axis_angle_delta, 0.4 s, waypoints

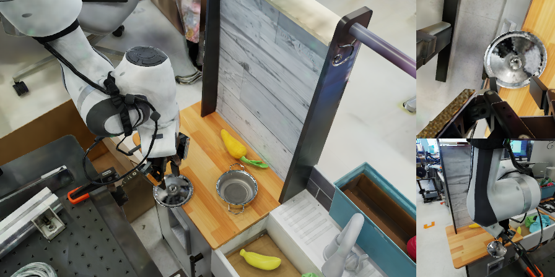R 465 129 77, -1 -9 -100, 95 31 -4, 40. Camera 260 -361 884, 33 52 -78, 84 -54 0

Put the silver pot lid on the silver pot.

position: 1.1 1.1 -1.8; rotation: -0.28 -0.64 -0.72 3.9; gripper: 4.1
